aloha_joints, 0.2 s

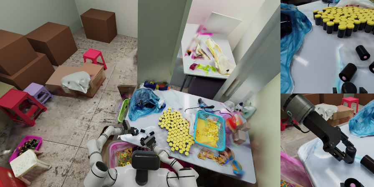R joints 10 114 -129 -88 -157 -31 176, 367 -9 36, 55 53 -65, 69 -72 0, 28. L joints -42 -102 124 38 61 41 -91, 449 57 37, 33 -68 -65, -90 -44 0, 49. Camera -114 29 1328, 63 1 -78, 5 -100 3
[-0.735, -1.780, 2.171, 0.665, 1.057, 0.722, -1.593, 0.76, 0.168, 1.998, -2.255, -1.538, -2.747, -0.544, 3.079, 0.44]

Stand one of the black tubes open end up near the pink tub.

[-0.755, -1.818, 2.145, 0.598, 1.039, 0.735, -1.540, 0.69, 0.171, 1.989, -2.265, -1.528, -2.730, -0.520, 3.070, 0.65]
